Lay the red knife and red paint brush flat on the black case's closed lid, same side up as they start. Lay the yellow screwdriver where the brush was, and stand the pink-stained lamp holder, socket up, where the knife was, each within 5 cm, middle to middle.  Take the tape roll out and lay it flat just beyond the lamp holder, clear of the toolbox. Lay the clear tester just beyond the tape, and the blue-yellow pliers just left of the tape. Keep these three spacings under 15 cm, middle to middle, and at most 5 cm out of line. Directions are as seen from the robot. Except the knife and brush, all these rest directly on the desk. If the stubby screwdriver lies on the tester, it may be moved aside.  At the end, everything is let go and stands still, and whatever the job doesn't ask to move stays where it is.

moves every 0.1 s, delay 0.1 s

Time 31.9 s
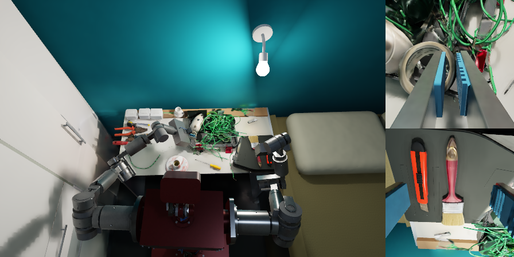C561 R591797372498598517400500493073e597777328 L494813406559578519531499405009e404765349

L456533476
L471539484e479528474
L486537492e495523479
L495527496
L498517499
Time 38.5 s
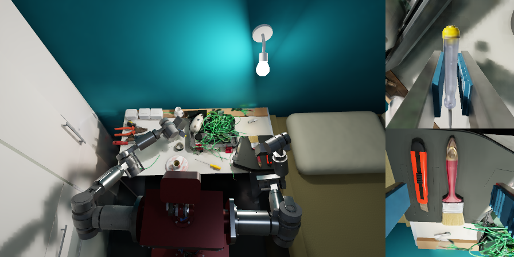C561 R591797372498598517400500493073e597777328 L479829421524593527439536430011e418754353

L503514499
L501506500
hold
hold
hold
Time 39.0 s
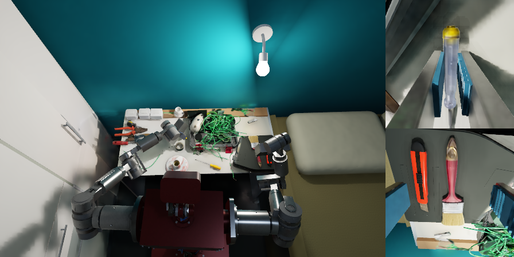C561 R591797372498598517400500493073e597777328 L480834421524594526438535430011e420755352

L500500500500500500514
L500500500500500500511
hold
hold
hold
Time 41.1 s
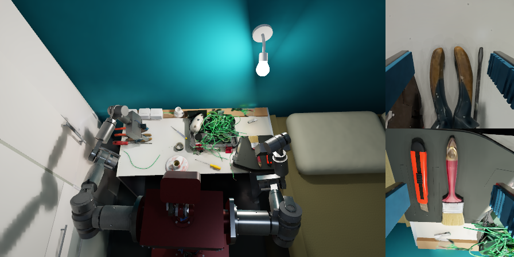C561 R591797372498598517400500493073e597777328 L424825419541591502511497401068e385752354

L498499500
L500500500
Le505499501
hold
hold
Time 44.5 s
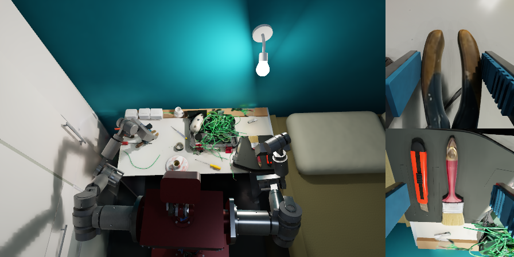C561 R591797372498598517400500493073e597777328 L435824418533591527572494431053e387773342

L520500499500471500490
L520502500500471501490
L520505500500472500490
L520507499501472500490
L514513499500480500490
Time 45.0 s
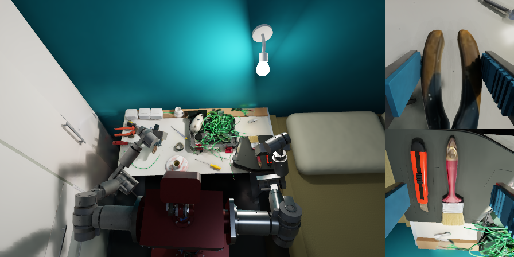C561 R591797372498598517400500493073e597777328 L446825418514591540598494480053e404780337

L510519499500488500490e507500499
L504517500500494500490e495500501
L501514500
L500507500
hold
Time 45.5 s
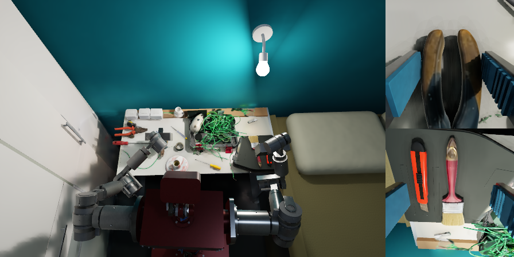C561 R591797372498598517400500493073e597777328 L450833417507591541600494496053e409781335

hold
hold
hold
L500500500500500500514
L500500500500500500511
L499500500500500500506
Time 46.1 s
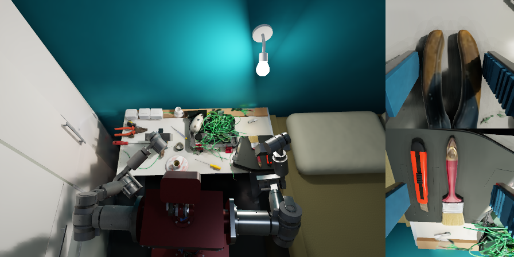C561 R591797372498598517400500493073e597777328 L450834417507591541600494496062e409781335

hold
hold
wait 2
L500491500
L499483500
L494471495
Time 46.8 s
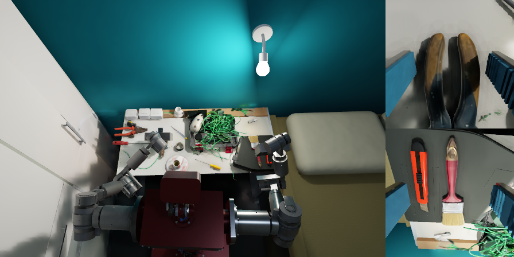C561 R591797372498598517400500493073e597777328 L449831417507591542600494496065e408781336

L490462488498500501500e488491511
L483458481497500501506e485489513
L479456476496500501506
L477462473496500501506
L478468474496501501500
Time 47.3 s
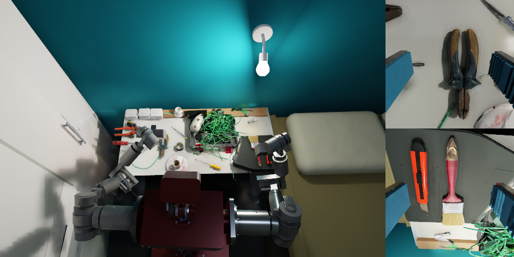C561 R591797372498598517400500493073e597777328 L441810408505593537600495497072e404777340

L482484479497501501500
L485496483
L492501490
L498501498e495499501
Le496498502
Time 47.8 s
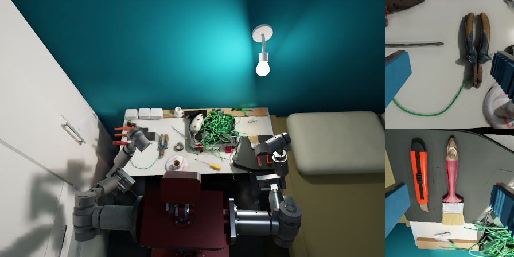C561 R591797372498598517400500493073e597777328 L434804400505594534600496496074e401777340

hold
hold
hold
hold
hold
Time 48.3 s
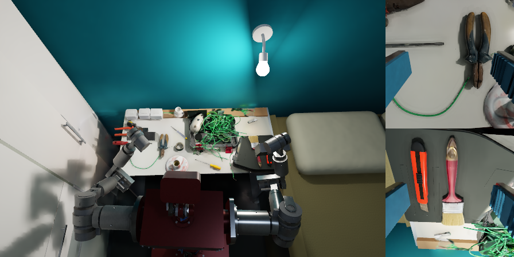C561 R591797372498598517400500493073e597777328 L433804400505594534600497496074e400777340

hold
hold
hold
hold
hold
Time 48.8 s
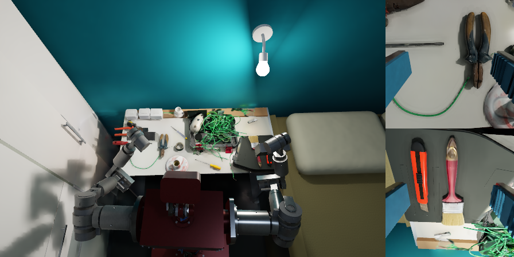C561 R591797372498598517400500493073e597777328 L433804400505594534600497496074e400777340

hold
hold
hold
hold
hold
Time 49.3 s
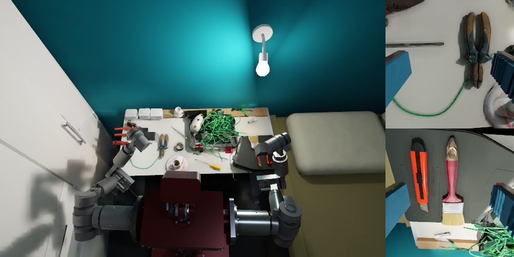C561 R591797372498598517400500493073e597777328 L433804400505594534600497496074e400777340

done
